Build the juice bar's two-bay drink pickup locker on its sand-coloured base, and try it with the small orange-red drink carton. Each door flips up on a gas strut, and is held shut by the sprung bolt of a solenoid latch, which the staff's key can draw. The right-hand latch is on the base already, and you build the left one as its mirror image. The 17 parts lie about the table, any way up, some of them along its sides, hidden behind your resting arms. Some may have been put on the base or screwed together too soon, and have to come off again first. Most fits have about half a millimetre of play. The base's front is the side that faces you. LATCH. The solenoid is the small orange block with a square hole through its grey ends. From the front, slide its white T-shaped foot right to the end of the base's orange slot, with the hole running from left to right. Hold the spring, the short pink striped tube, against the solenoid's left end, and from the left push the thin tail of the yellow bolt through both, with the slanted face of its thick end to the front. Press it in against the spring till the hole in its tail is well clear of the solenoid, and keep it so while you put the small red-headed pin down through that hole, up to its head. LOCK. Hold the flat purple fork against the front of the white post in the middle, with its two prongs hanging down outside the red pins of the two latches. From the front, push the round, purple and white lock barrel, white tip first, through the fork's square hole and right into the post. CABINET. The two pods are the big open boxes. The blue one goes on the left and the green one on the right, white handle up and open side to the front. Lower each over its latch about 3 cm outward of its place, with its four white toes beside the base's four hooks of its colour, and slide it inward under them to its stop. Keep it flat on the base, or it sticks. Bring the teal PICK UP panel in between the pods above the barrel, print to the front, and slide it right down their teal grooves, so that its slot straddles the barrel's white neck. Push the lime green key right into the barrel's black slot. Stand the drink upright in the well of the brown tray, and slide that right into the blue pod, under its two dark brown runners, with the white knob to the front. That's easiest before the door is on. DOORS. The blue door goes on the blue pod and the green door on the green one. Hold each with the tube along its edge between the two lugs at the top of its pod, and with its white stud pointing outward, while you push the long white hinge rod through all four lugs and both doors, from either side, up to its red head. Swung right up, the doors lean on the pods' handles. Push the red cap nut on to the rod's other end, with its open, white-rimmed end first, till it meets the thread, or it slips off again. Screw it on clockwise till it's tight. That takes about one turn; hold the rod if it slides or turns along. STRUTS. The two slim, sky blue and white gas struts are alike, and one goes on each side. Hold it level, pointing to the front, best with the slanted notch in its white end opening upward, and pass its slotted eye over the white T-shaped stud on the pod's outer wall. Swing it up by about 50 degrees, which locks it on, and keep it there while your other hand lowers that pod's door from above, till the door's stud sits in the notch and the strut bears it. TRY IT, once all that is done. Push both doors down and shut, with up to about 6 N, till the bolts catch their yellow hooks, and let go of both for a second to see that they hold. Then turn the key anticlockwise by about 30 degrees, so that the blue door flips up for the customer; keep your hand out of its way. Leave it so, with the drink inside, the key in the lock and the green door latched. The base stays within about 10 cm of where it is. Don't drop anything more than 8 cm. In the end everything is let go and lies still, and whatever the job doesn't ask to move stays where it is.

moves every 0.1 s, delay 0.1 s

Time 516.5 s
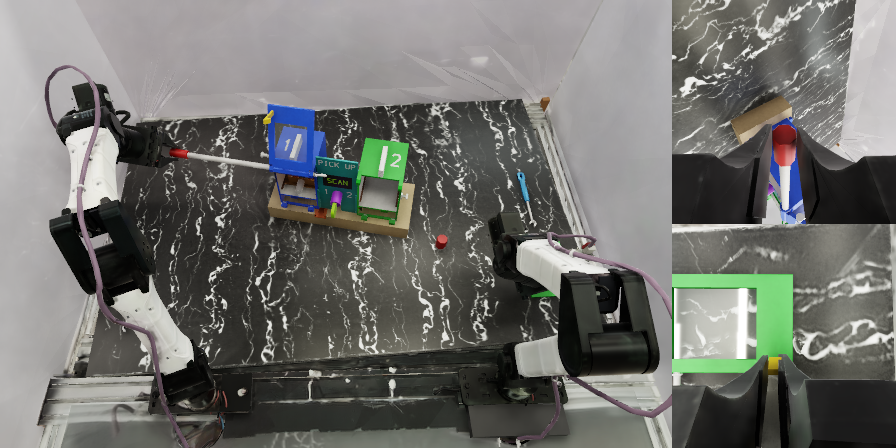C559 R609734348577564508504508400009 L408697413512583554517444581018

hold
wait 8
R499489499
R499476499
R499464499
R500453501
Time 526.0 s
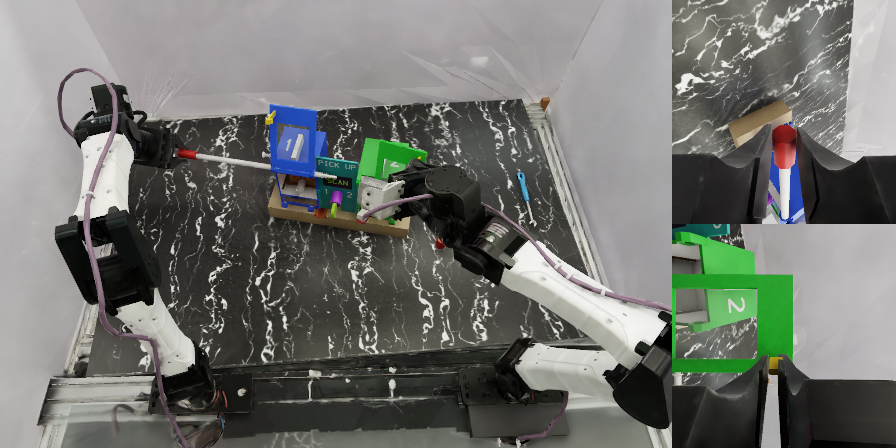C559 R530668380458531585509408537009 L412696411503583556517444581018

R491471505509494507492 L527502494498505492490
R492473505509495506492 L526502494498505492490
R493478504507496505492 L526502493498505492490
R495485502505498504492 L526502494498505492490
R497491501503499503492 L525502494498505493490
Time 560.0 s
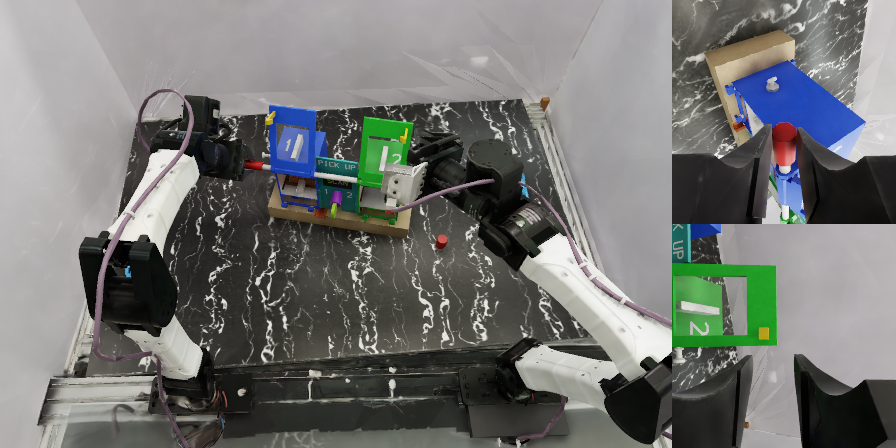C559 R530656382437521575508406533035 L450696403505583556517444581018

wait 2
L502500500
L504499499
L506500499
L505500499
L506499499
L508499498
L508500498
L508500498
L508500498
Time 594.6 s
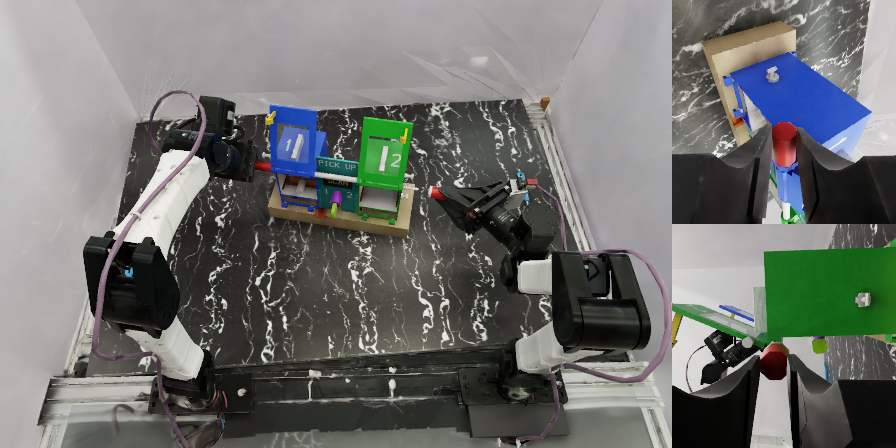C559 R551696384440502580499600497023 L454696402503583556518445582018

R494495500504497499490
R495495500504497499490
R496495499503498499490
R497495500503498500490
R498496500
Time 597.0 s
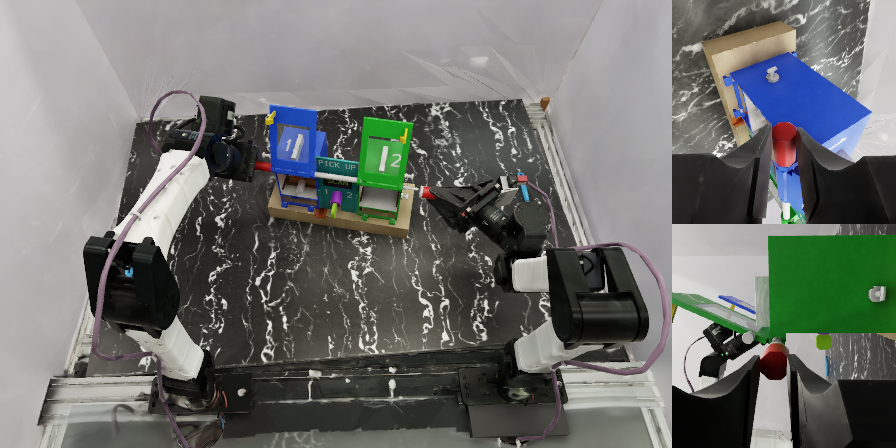C559 R546695384437499578499600500023 L454696402503583556518445582018

R502499502500503499490
R502499501
R501499501
hold
hold
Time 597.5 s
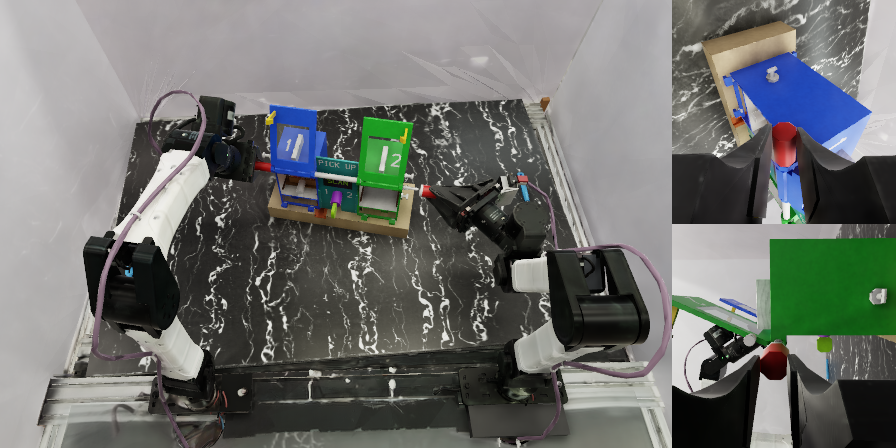C559 R546694384438499579499600500023 L454696402503583556518445582018

hold
hold
hold
hold
hold
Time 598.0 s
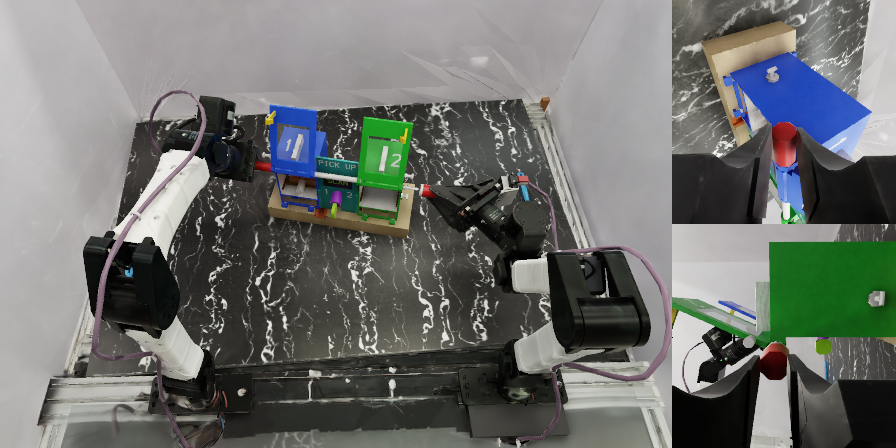C559 R546695385439500579500600500023 L454696402503583556518445582018

hold
R499500500
R497500500
R496500500
R495500501
R496499502
R497499503
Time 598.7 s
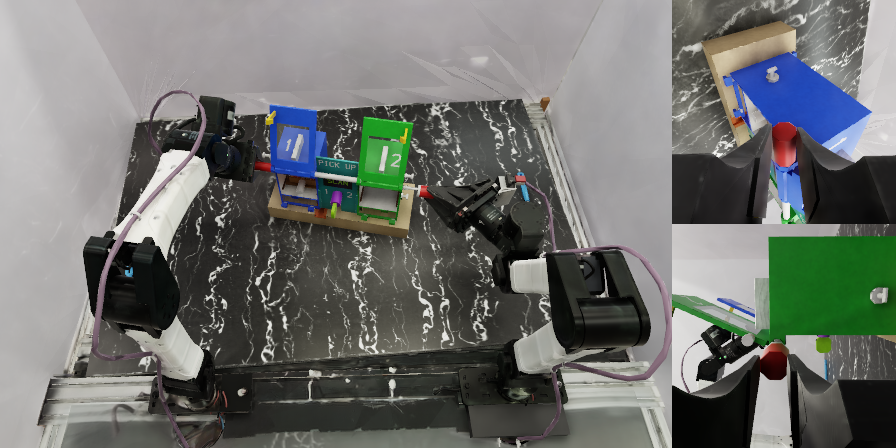C559 R544695384438500579500600500023 L454696402503583556518445582018

R497499503
R496500503
R496499503
R495499503
R497499503
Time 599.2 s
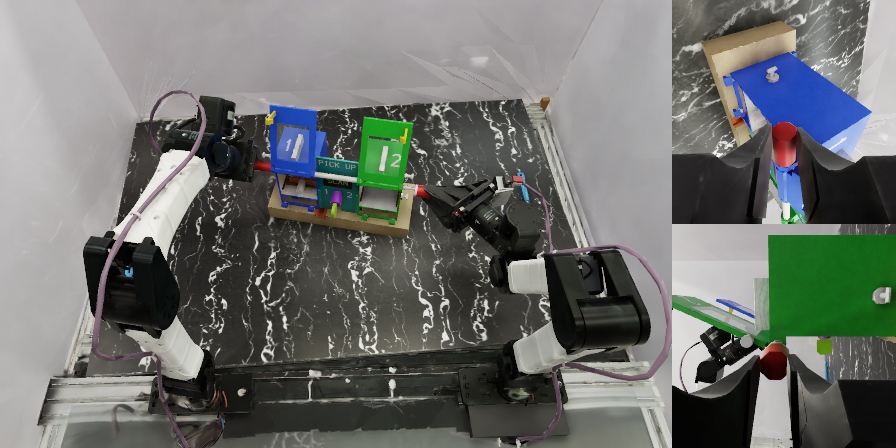C559 R543694385439500579500600500023 L454696402503583556518445582018

R498500503
R499500503
R499500503
R499500503
R499500503
R500501502
R500501502
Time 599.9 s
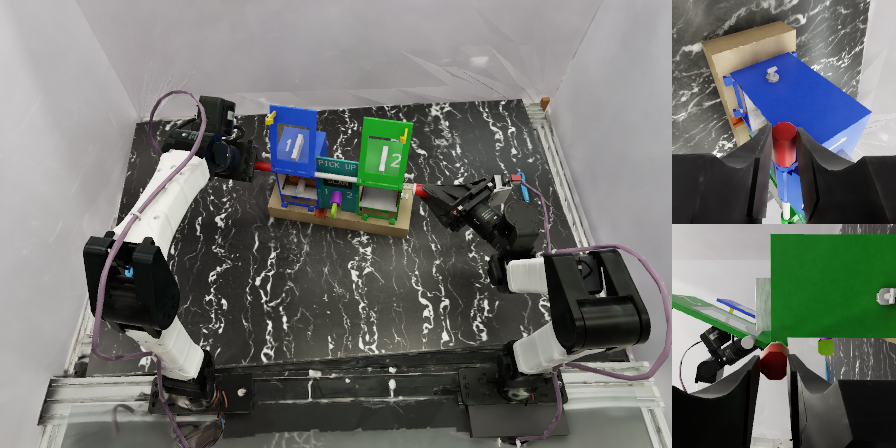C559 R542694385439500579500600500023 L454696402503583556518445582018

hold
hold
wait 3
R497500501
R494500501
R492500502
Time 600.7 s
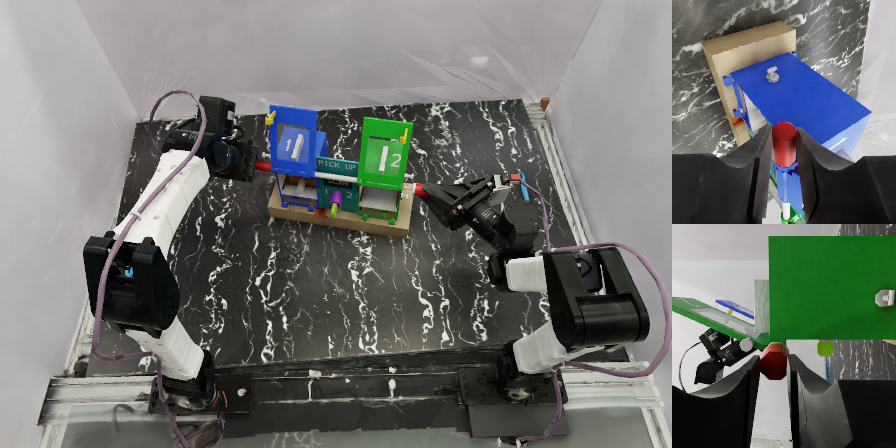C559 R542694386439500579500600500023 L454696402503583556518445582018

R491500502
R492500503
R492500503
R494500501
R496500501
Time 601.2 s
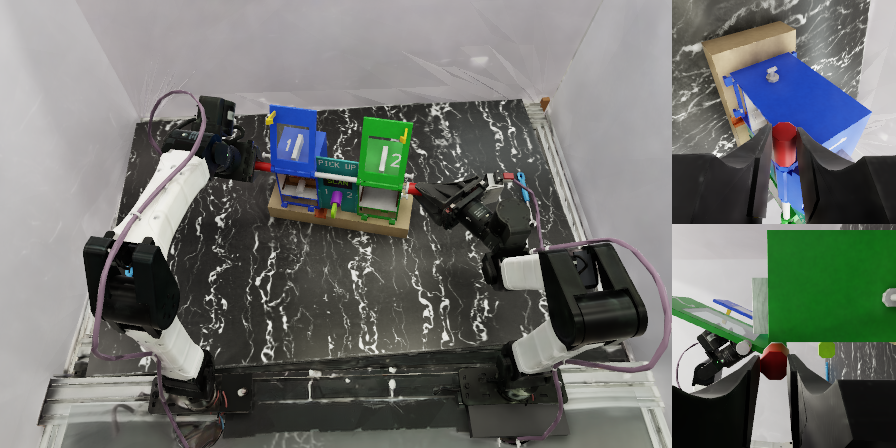C559 R539694386439500579500600500023 L454696402503583556518445582018

R496500501
R496500501
R496500501
R496500501
R496500501
R496500501
R496500501
R496500501
R496500501
R496500501
R496500501
R496500501
R496501501493500501490
R496501501486500502490
R497502501479500504490
R497503501474501505490
R497504500472501507490
R497504500471501508490
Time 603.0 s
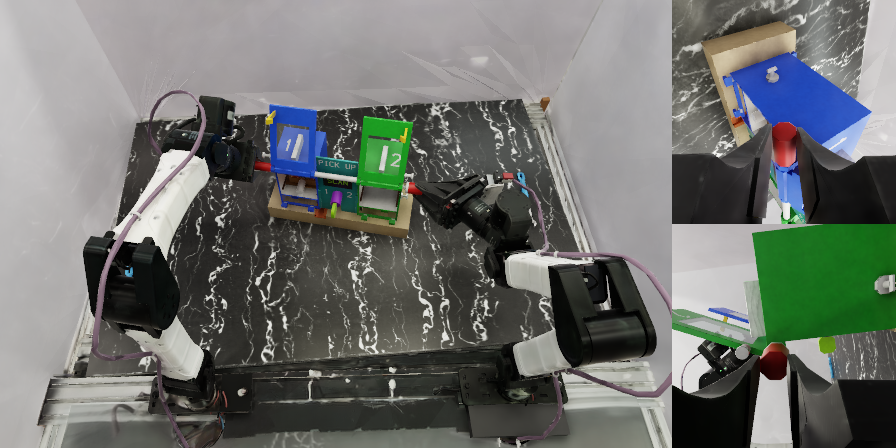C559 R539695386439511578499599485023 L454696402503583556517445582018

R497504500470500508490
R497504499470500508490
R497504499469500508490
R497504498470501508490
R498504498470502508490 L502500499
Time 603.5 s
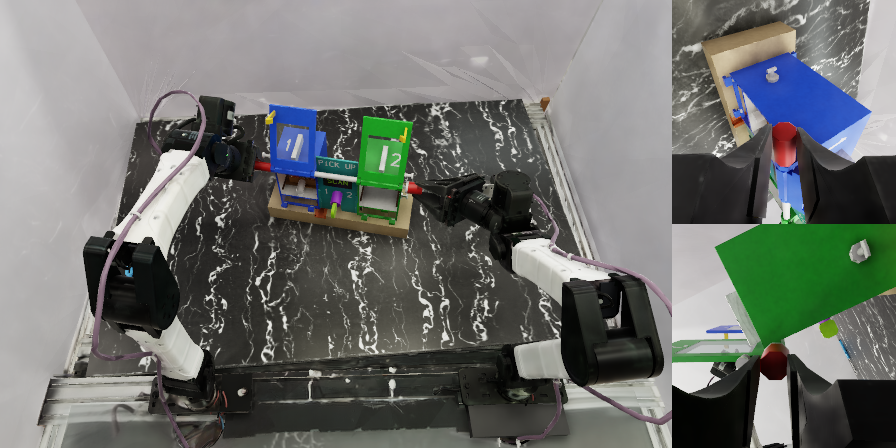C559 R539695386437534570493587452023 L454696402503583556517445582018

R498504498470502508490 L502500499
R498504498470502509490 L502500499
R498504498470502509490 L502500499
R498504498470502509490 L502500499
R498504498470502509490 L502500499
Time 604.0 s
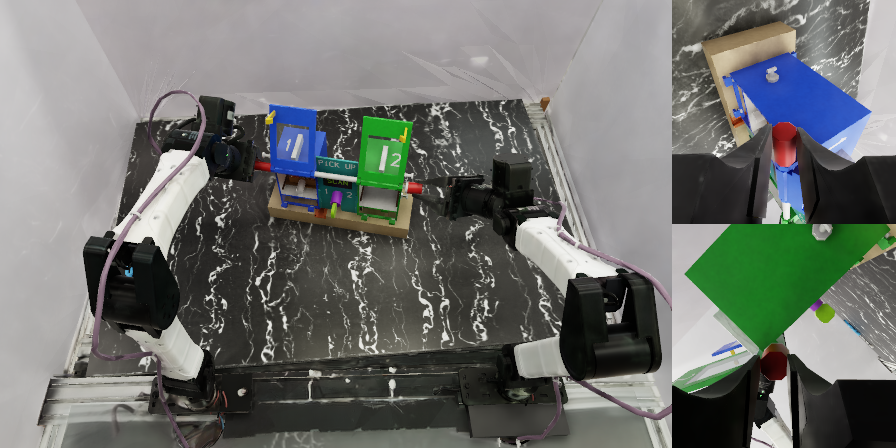C559 R539696386435551557488567427023 L454696402503583556517445582018

R498504498470502509490 L502500499
R498504497470503509490
R498504497470503509490 L502500499
R498504497470503508490 L502500499
R498504497470503508490 L502500499
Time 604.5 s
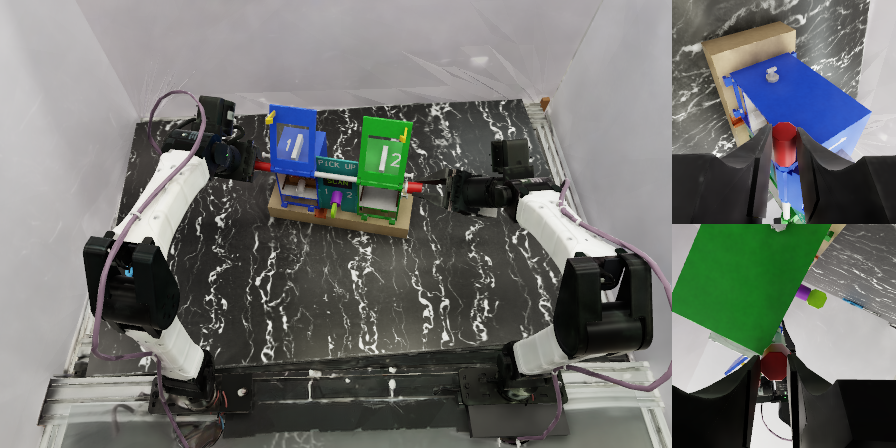C559 R538696385432562539485539409023 L454696402503583556517445582018

R498503497470503508490 L502500499
R498504496470503509490 L502500499
R498503496469503509490 L502500499
R498503496469503509490 L502500499
R498503496469504508490 L502500499
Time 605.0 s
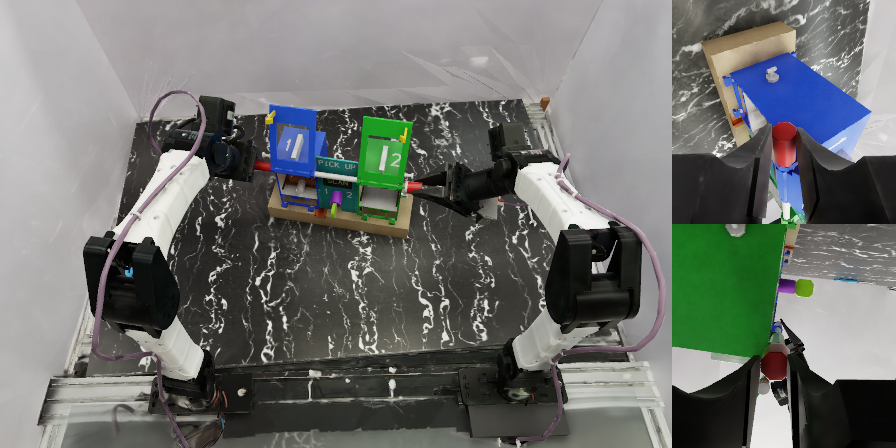C559 R538696385428566520484512402023 L454696402503583556517445582018

R498503496469504508490 L502500499
R498502496469504508490 L502500499
R498502496468504509490
R498502495467504509490 L502500499
R498502496468504508490 L502500499
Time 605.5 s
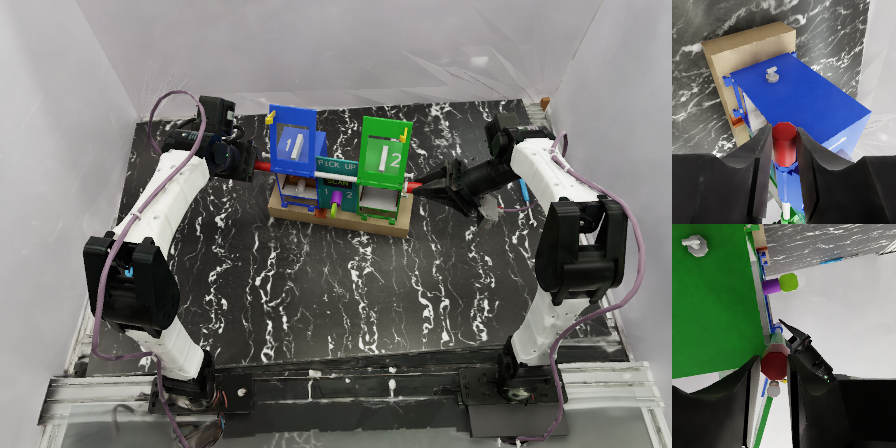C559 R538696384424565498483477404023 L454696402503583556517445582018

R498501495468504508490 L502500499
R498502496476503507490 L502500499
R499502497483503505490 L502500499
R499502497489503504490 L502500499
R499501498492503503490 L502500500
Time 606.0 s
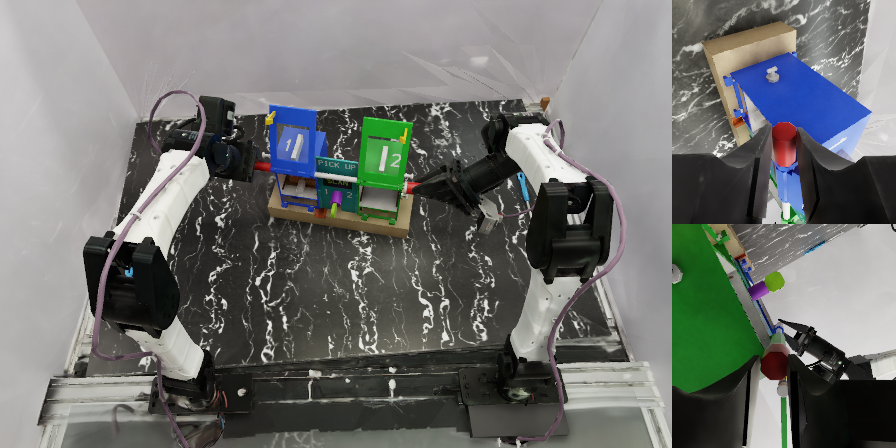C559 R538696383421560485484457411023 L454696402503583556517445582018

R499502499492503503490
R499502499492503503490
R499501499492503503490
R499501499494503502490
R499501499496502501490
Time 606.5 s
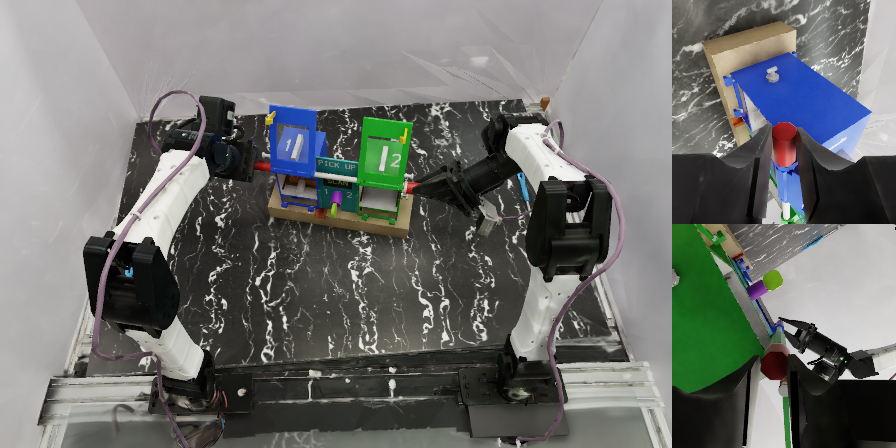C559 R538696383420558484484453413023 L454696402503583556517445582018

R500501499497501500490
hold
hold
hold
hold
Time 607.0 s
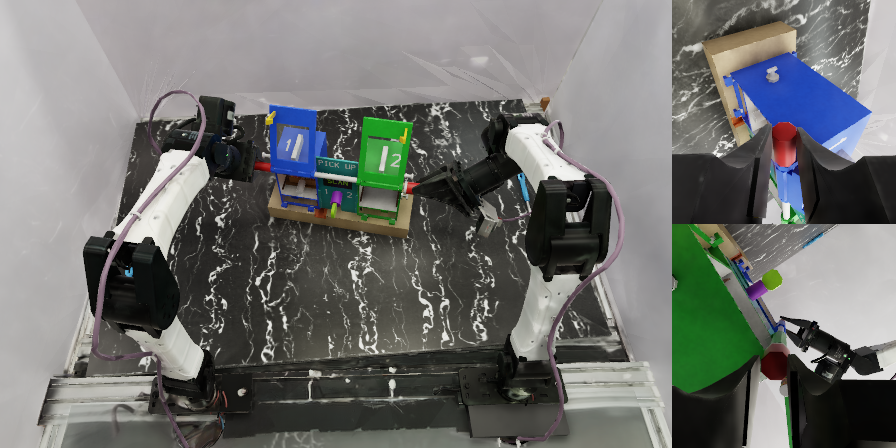C559 R538696383419557483483450415023 L454696402503583556517445582018

R500501500500500500518
R500501500500500500518
R500501499500500500516
R500498497
R499496495
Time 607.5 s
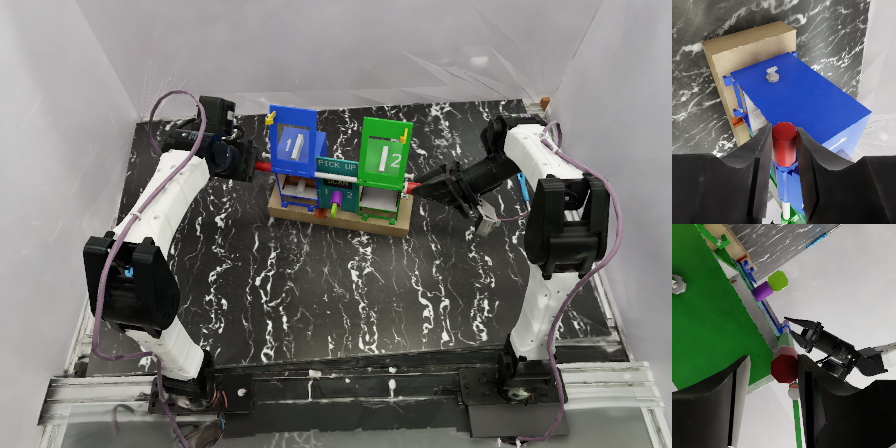C559 R538698384419557484482450415040 L454696402503583556517445582018

R500496495
R500496495
R500496495
R499496496
R500496496
R499495497
R504496496506499499500
R508497497511500498500
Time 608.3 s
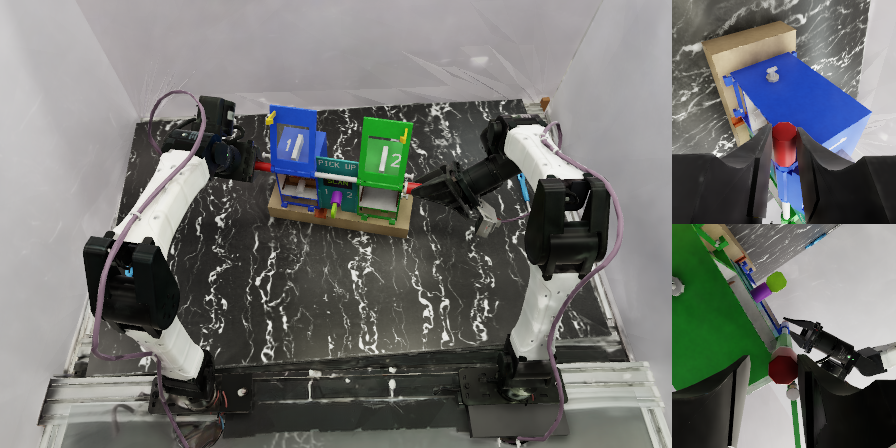C559 R538697383419557484482450415040 L454696402503583556517445582018

R511499498513500497500
R510501503512500497500
R510504508517500495500
R509505508520500494500
R509505508526501493500
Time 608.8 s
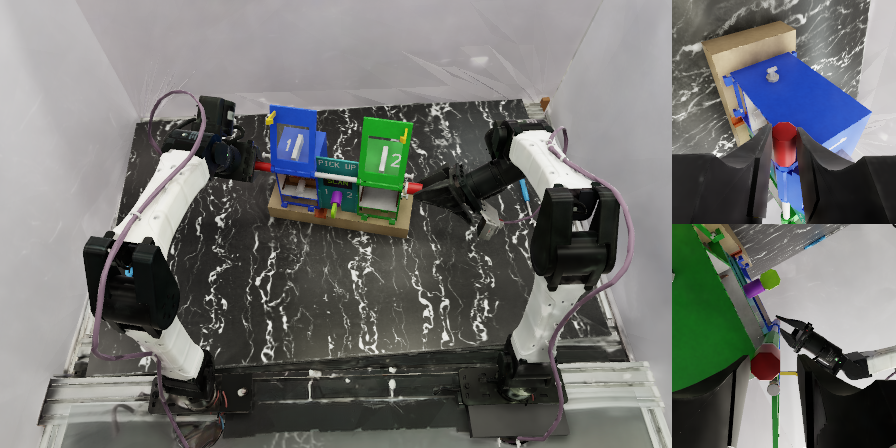C559 R538696381420559489483460410040 L454696402503583556517445582018

R508504509528501492500
R507503510529501492508
R507503510528501492508
R506502511528501492506
R506503514529502492500
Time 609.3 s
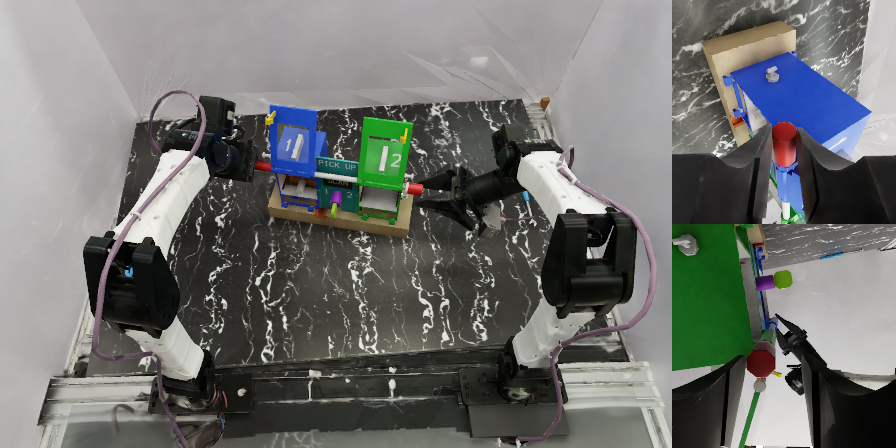C559 R539696380423563508482490402048 L454696402503583556517445582018

R506502515529502492500
R506502515530502492500
R505501516530502491500
R504500516530502491500
R503499516531501491500
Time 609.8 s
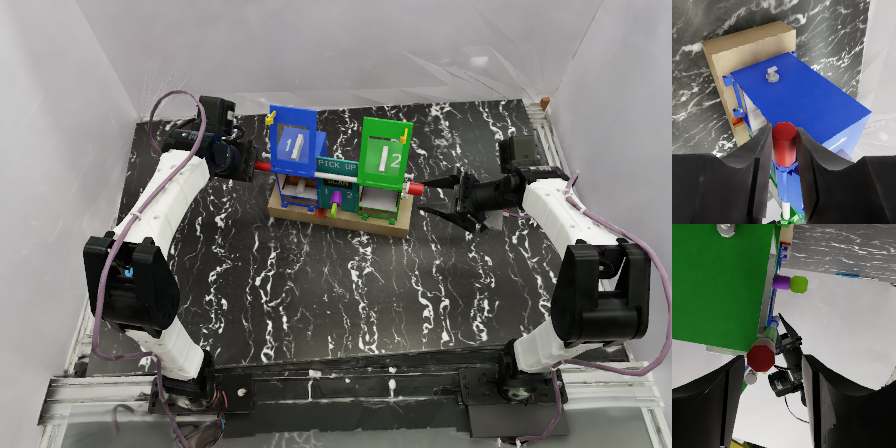C559 R541697381427563528481521404048 L454696402503583556517445582018

R503498517531501492500
R502497516532501492500
R502496516533501492500
R502495516534501491500
R502494516534501491500
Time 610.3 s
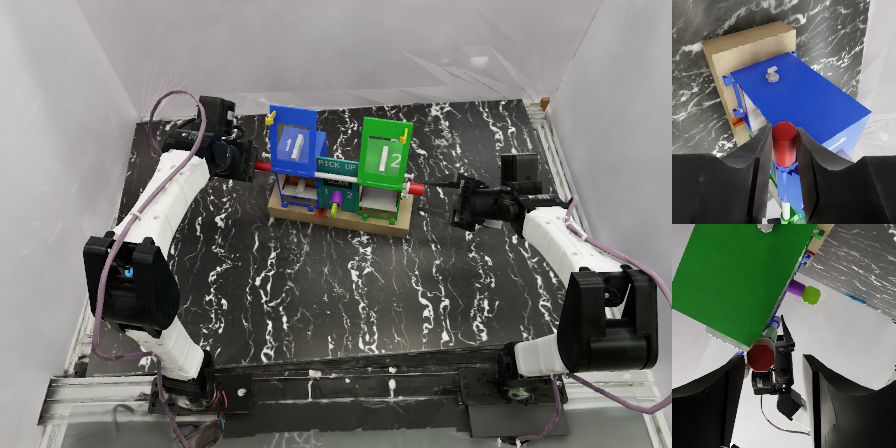C559 R541698381431556547482549415048 L454696402503583556517445582018

R500493516534501491500
R499492516534500491500
R497491516534500492494
R496490515535500492494
R497489514528500493495
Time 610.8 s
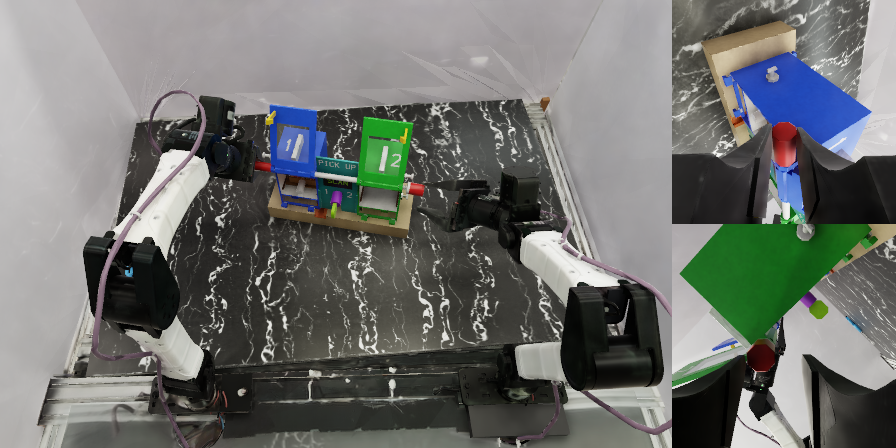C559 R542698383435543562486574434046 L454696402503583556517445582018

R497490511520500495500
R498491510514500496500
R499492510511501497500
R501493511510502497500
R501493511509502498500
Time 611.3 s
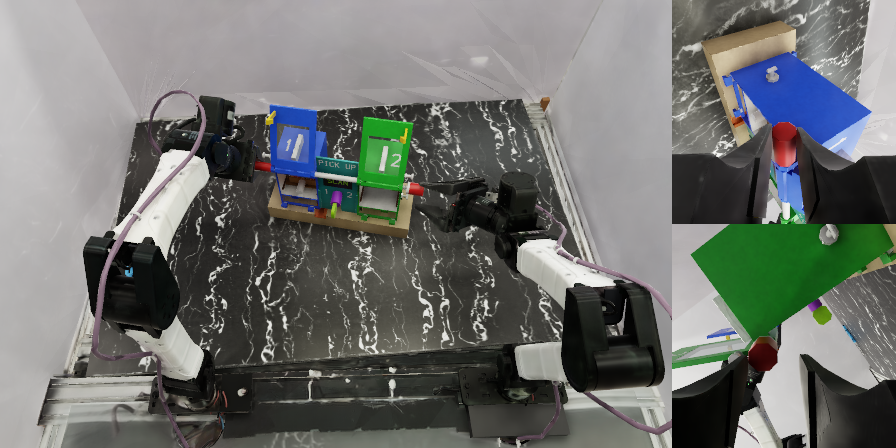C559 R540697383435536567490583445043 L454696402503583556517445582018

R502493510508502498500
R502494510506502499500
R502496508505502499500
R501496505503502500500
R501496503
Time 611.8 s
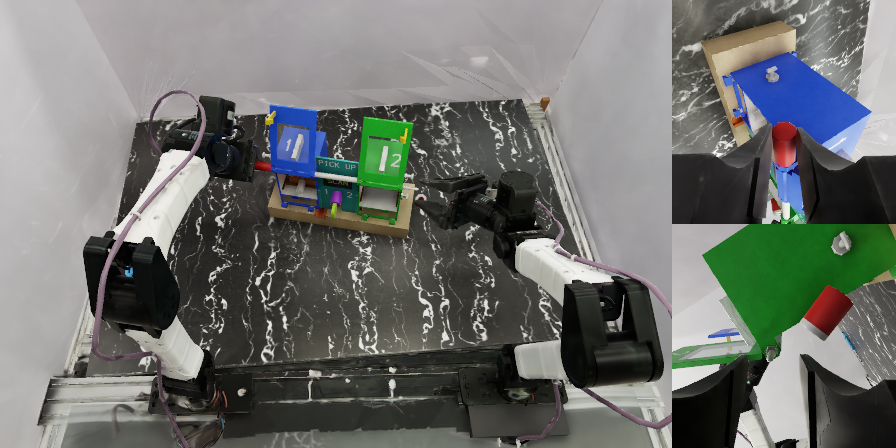C559 R541696385436534570491586450043 L454696402503583556517445582018

R500497501
hold
hold
hold
hold
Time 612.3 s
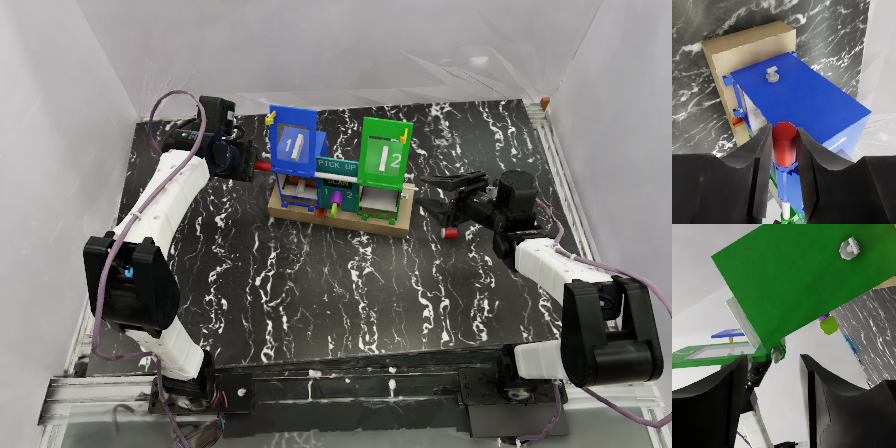C559 R541696386437532571490587452043 L454696402503583556517445582018

hold
R497499499500499501500
R495499500501499501500
R492499500502499501493
R492499501503500500493
R495501502502500500495
R498502502
R501503503
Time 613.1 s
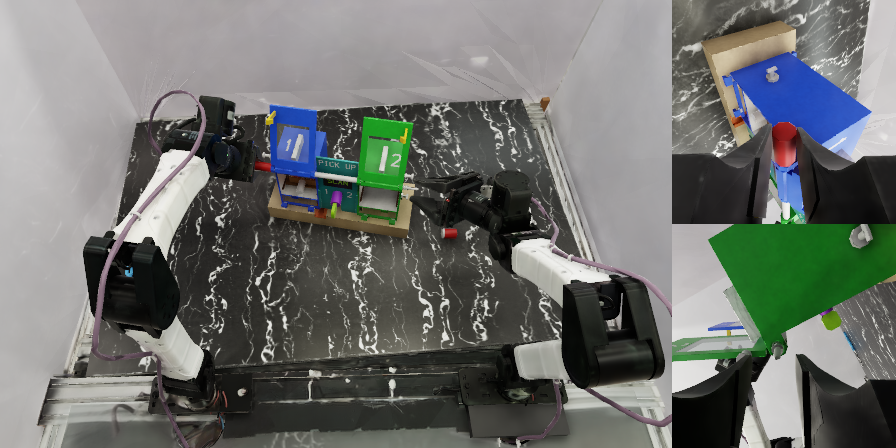C559 R537695385435530570492589454037 L454696402503583556517445582018

R501503502
R501503502499501501473
R501503502499501501473
R501503501499501501481
R501502500
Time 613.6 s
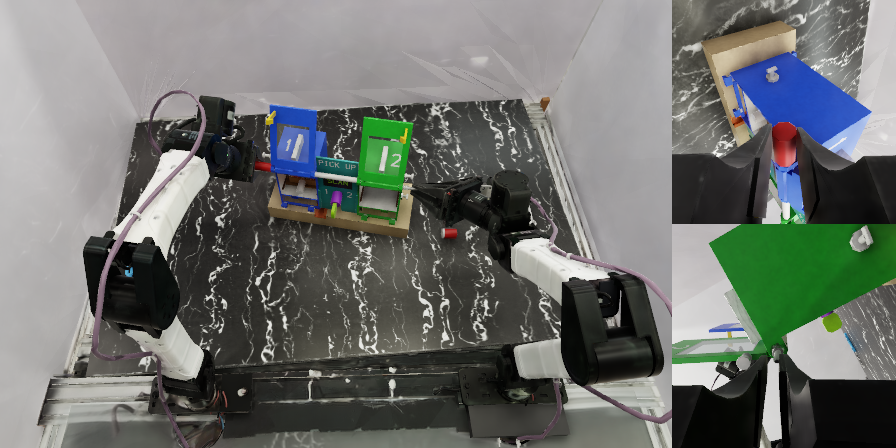C559 R538695386436530570491588454009 L454696402503583556517445582018

hold
hold
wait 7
R499500500493500501500
R499501500486500503500
R499501500479500504500
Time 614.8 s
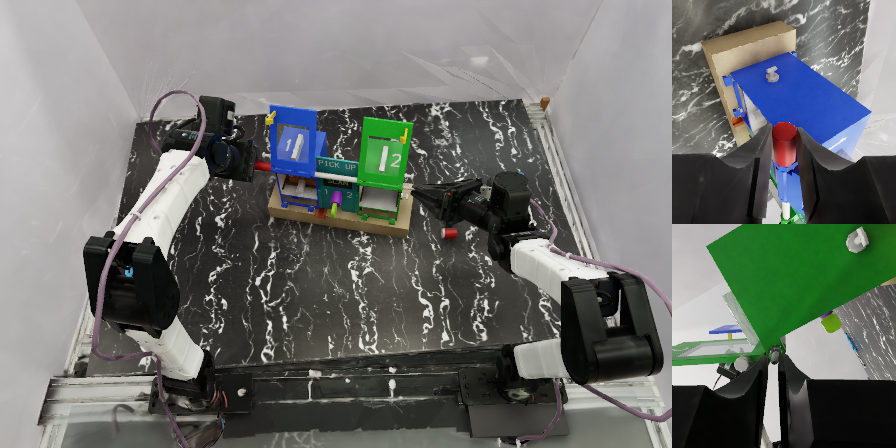C559 R538696386436531570490587452010 L454696402503583556517445582018

R499501501474500505500
R498501499472499505500
R497503497470499506500
R497503495470498507500
R498503494469499507500
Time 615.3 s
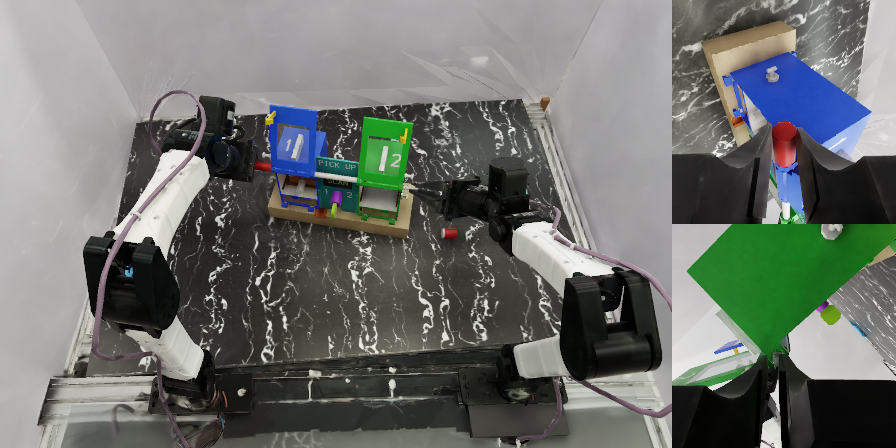C559 R537696387435547560486570430010 L454696402503583556517445582018

R499502494469499508500
R501502493469499508500
R501501493469499508500
R501500492469499508500
R501499492469500508500
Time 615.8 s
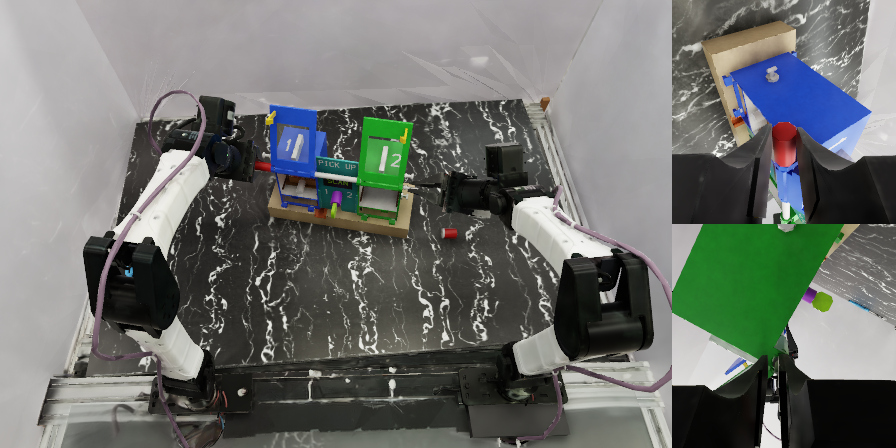C559 R536697387432558544483546413010 L454696402503583556517445582018

R501498491469500508500
R501497491469500508500
R501497491468500509500
R501496491468501509500
R502495492468501509500
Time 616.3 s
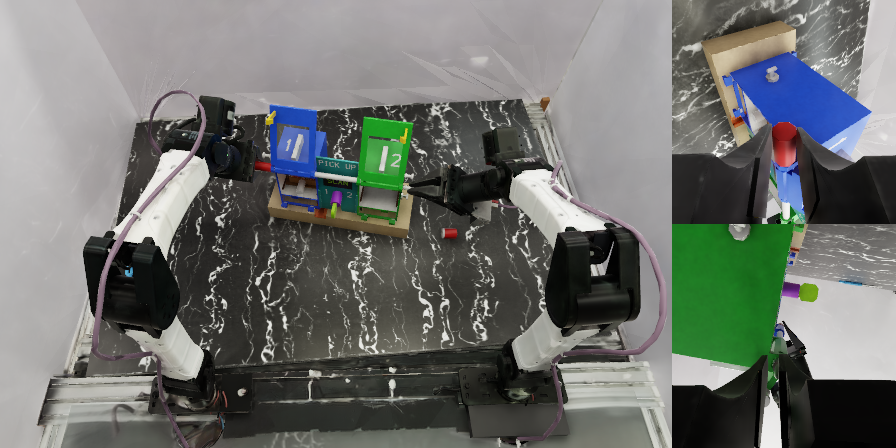C559 R536699386427565522482512402010 L454696402503583556517445582018

R502494492468502509500
R502493492468502509500
R503492492469502509500
R503491493469502508500
R503491493469502508500
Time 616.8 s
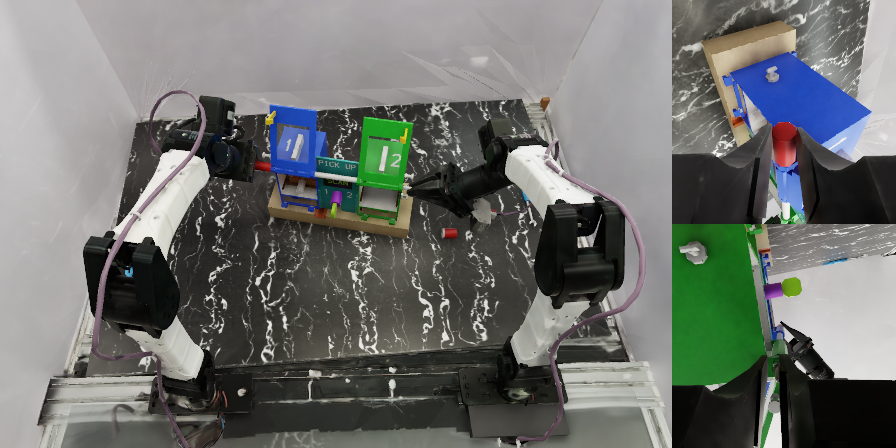C559 R535699384424564500482479404010 L454696402503583556517445582018

R503491494469502508500
R504490495477503507500
R504490497484503506500
R504490498491503504500
R505491500493503504500
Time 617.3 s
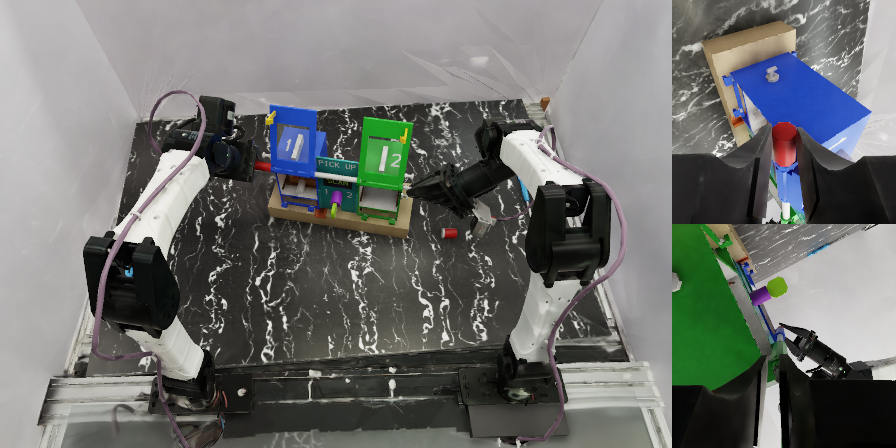C559 R535699383421561487484459410011 L454696402503583556517445582018

R504491499494503504500
R504491500494503504500
R504491499495503503500
R502493499495502503500
R501495499497501502500
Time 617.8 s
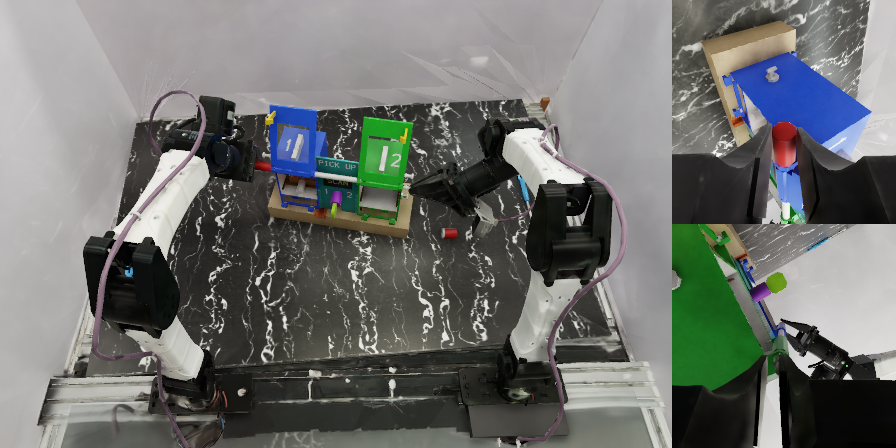C559 R536698383420559487483456412011 L454696402503583556517445582018

R499498498
R498499498
R498500498
R498500498
R498501498
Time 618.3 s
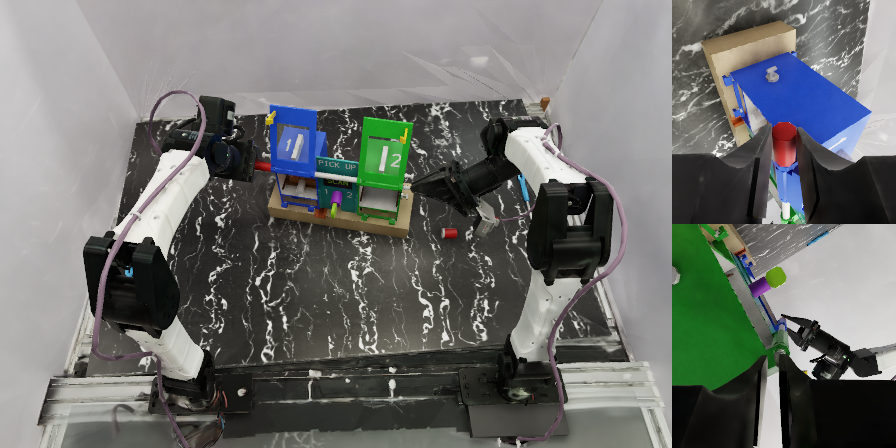C559 R537697384419557487482454413011 L454696402503583556517445582017

R498501498
R498501498
R498501498
R499501498
R499501498
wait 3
R501501499499500500525
R500501499499500500525
R500501499499500500518
hold
hold
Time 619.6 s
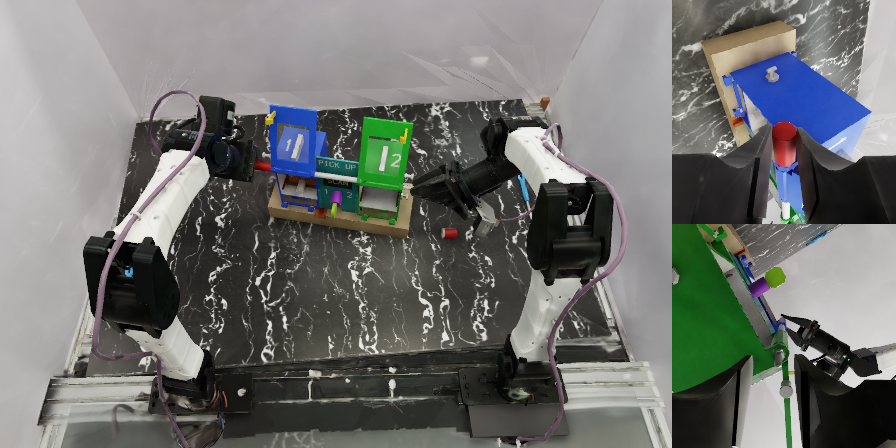C559 R537696383419557486482454413035 L454696402503583556517445582017

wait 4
R512501497
R524501494
R528500490505496499500
R530500489511492499500
R520499487517487499500
R513500486521483498500
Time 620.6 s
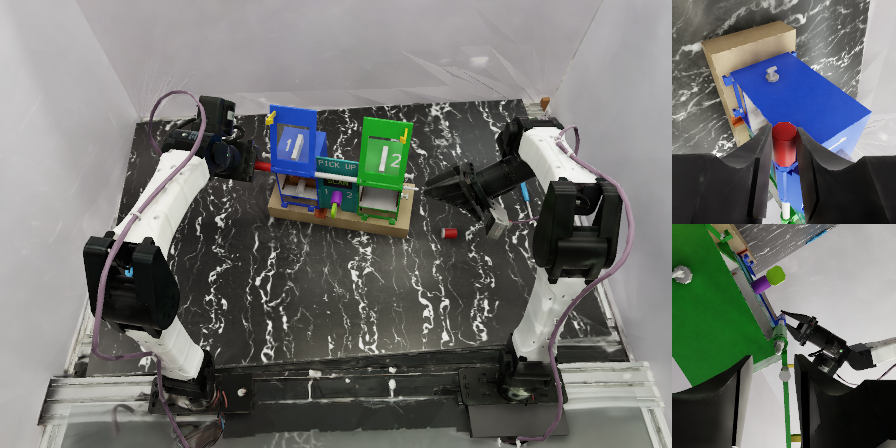C559 R544696382418556487485457411035 L454696402503583556517445582017

R509499486524481497500
R509499487525481497500
R510498488526481497508
R511496489527481497508
R511495489528481497507
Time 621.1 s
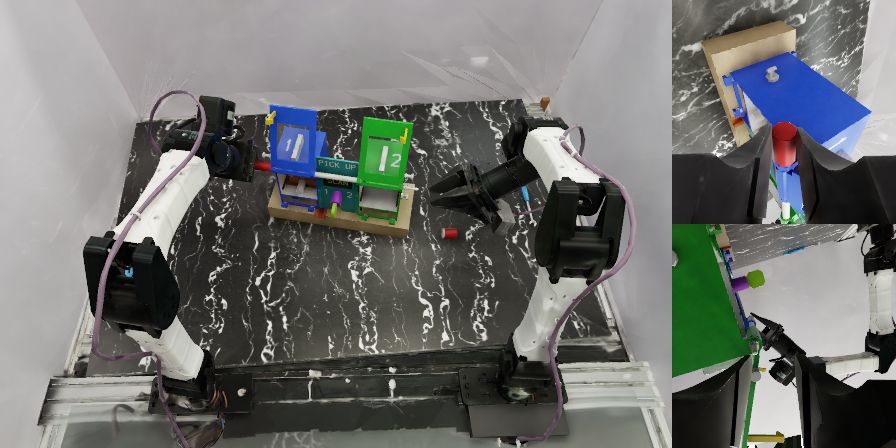C559 R546696377420558485503479402042 L454696402503583556517445582017

R511494489528480497500
R511492489529480496500
R511490490530480496500
R511490490530480496500
R512488490531480496500
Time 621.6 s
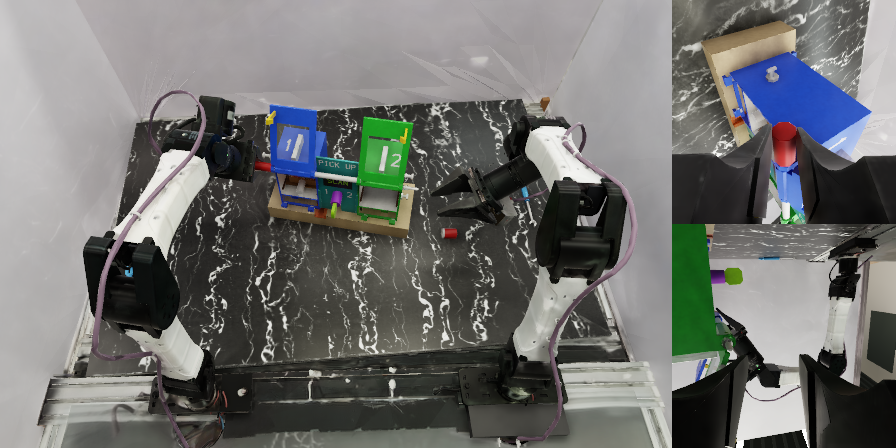C559 R547696374422561484521501402043 L454696402503583556517445582017

R512488490531479496500
R512488490531479496500
R512489491530478497500
R511490491530478497500
R511491492530477496500
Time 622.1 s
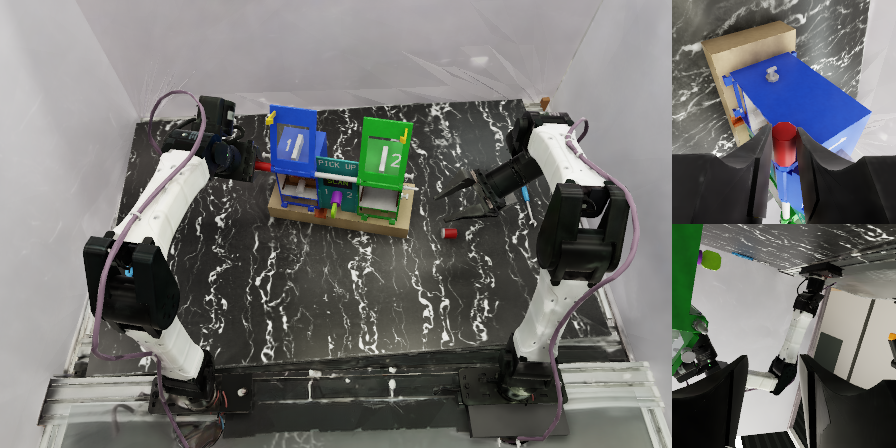C559 R549694371425564484542528414043 L454696402503583556517445582017

R511493492530477496500
R511494493530477496500
R511494494530477496500
R511495495530477496500
R511496496530476496500
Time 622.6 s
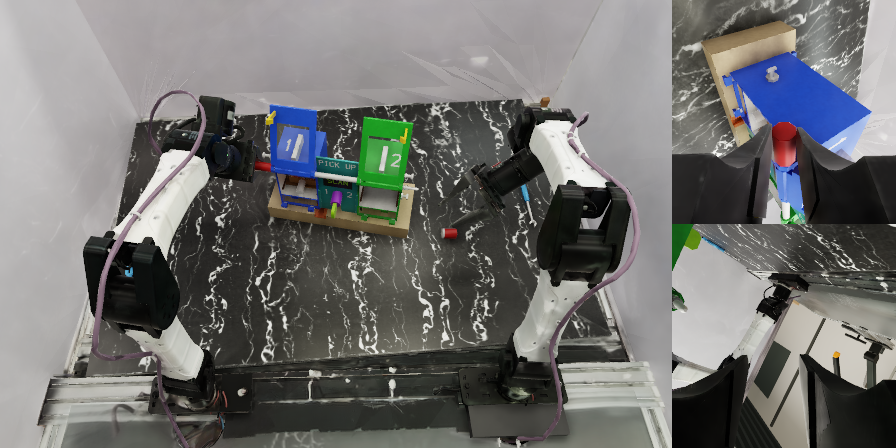C559 R552695369428567484559547434043 L454696402503583556517445582017

R511497497530476496500
R511498499530475496500
R510499500530475496500
R509500501530474496500
R509502502530474496500
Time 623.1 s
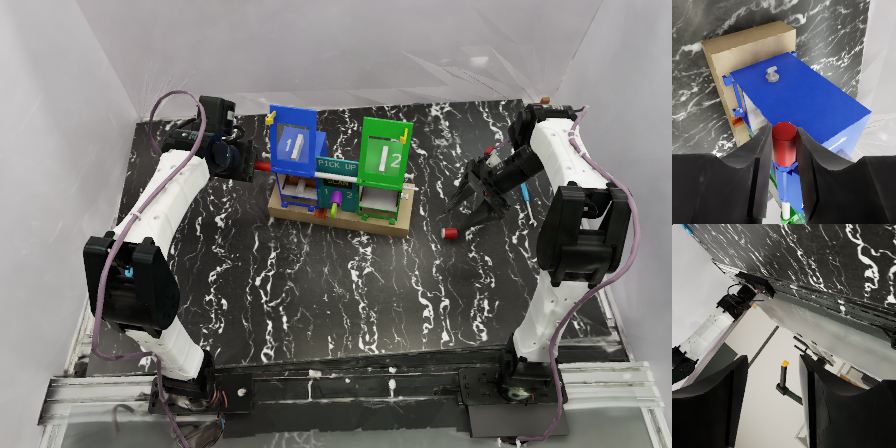C559 R554696368431570484569559458043 L454696402503583556517445582017

R509503504530474496500
R510505507530474496500
R510506509531474496500
R510508512532474496500
R510509513532474496500
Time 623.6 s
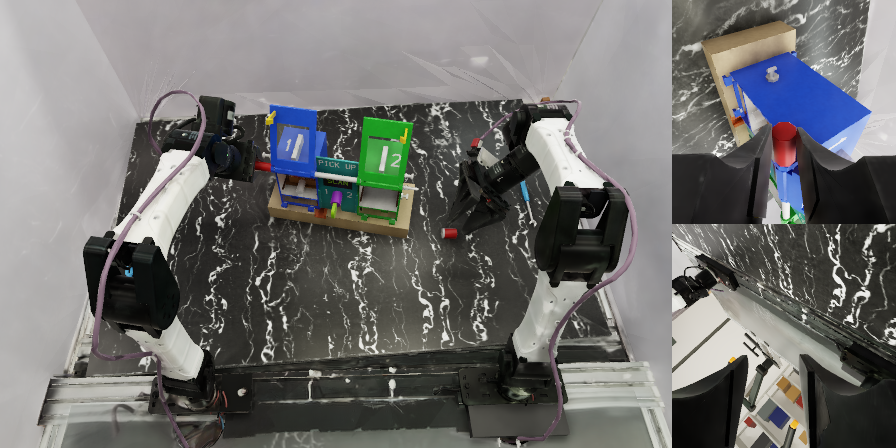C559 R556699366434573483575565490043 L454696402503583556517445582017

R511511514531474496500
R511512515531474496500
R511514515530474496500
R510516515529473496500
R510518515529473495500
